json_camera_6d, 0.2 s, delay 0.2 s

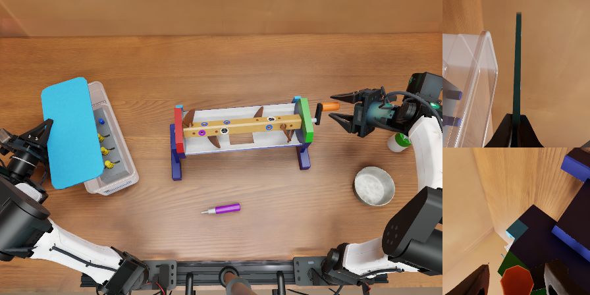R 284 -102 794, -68 -28 68, 6 90 43, 45. L -453 -58 839, 33 -87 37, -7 -41 -91, 5. Camera 917, 1 -33 -94
{"right": {"position": [0.284, -0.102, 0.794], "rotation": [0.729, -0.332, 0.599, 0.060, 0.902, 0.427], "gripper": 0.045}, "left": {"position": [-0.453, -0.058, 0.839], "rotation": [-0.941, -0.275, 0.196, -0.070, -0.411, -0.909], "gripper": 0.005}}

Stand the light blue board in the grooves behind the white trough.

{"right": {"position": [0.283, -0.102, 0.794], "rotation": [0.729, -0.332, 0.599, 0.060, 0.902, 0.427], "gripper": 0.045}, "left": {"position": [-0.430, -0.109, 0.746], "rotation": [-0.877, -0.480, -0.027, 0.199, -0.312, -0.929], "gripper": 0.000}}
